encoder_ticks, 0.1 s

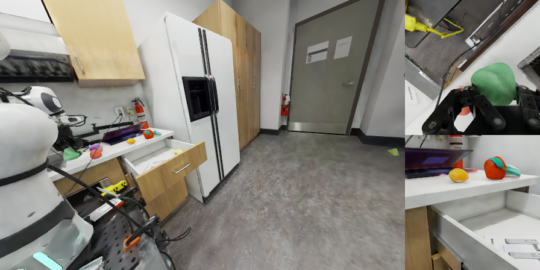R joints 59 -1 27 -140 2 137 35, 30 476 261, -1 -2 -100, -76 65 0, 53. Camera 193 -447 452, 62 72 -31, 72 -68 -15
2718,2036,2356,461,2068,3612,2446,53

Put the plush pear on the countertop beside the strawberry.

2718,2079,2355,458,2026,3669,2483,13
